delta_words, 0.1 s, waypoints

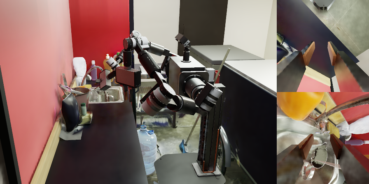R -334 683 2001, -66 58 48, -11 -70 71, 35. L -53 523 1332, 1 100 0, 74 -1 -67, 28. Camera 774, 0 34 94, 100 0 0

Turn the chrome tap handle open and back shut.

R left 4 down 1 away 4 tipaway 0 close 1 L down 1 away 1 tipaway 0 open 1
